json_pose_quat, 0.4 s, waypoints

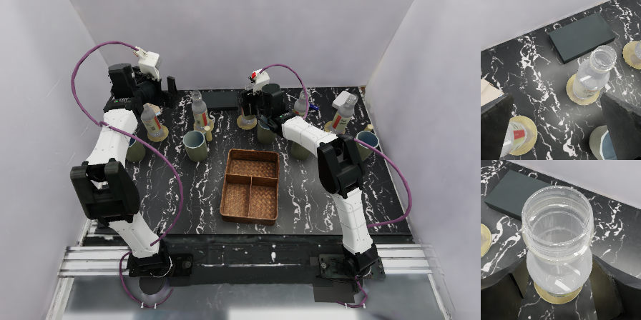R 590 16 141, 84 46 -28, 48 -88 0, 60. L 528 308 250, 86 -36 -37, -38 -93 1, 90. Camera -98 44 853, 50 1 -86, 1 -100 -1
{"right": {"position": [0.590, 0.016, 0.141], "rotation": [0.150, -0.776, -0.198, -0.580], "gripper": 0.060}, "left": {"position": [0.528, 0.308, 0.250], "rotation": [0.113, 0.812, -0.156, 0.551], "gripper": 0.090}}

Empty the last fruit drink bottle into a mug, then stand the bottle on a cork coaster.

{"right": {"position": [0.591, 0.016, 0.129], "rotation": [0.151, -0.776, -0.196, -0.580], "gripper": 0.019}, "left": {"position": [0.529, 0.307, 0.249], "rotation": [0.114, 0.811, -0.158, 0.552]}}
